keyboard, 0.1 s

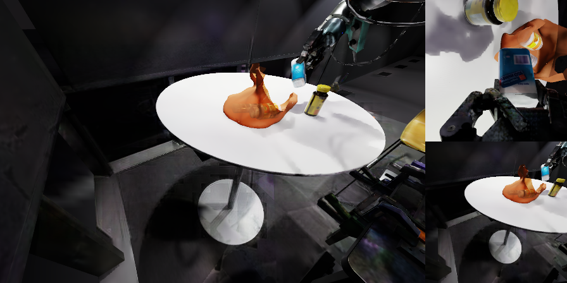R 342 113 616, -59 75 -29, -62 -65 -43, 58. Camera 259, 2 62 78, 100 -4 0

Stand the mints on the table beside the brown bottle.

> d6 w1 i2 q3 j1 x40
